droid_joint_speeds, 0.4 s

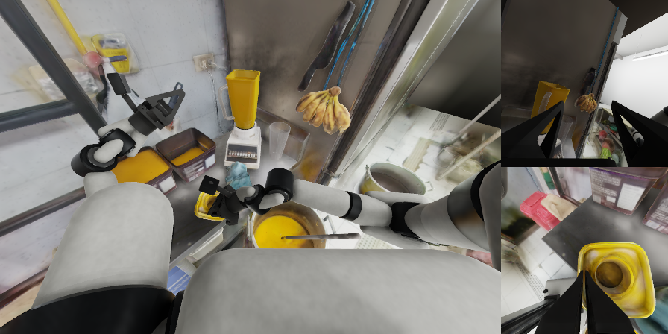R joints -26 27 -68 -126 29 51 -10, 309 177 86, 0 76 -65, 99 -10 -11, 4. L joints 7 21 42 -129 71 49 -58, 486 239 376, 45 -78 44, -89 -34 32, 74. Torso joints 705. Base. Camera 66 60 544, 69 0 -72, 0 -100 1

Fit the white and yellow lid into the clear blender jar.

[-0.01, 0.58, 0.15, -0.27, -0.17, -0.69, -0.28, 1.00, -0.02, -0.03, -0.02, 0.00, 0.05, 0.06, 0.03, 0.17, 0.000, 0.000, 0.000, 0.000]
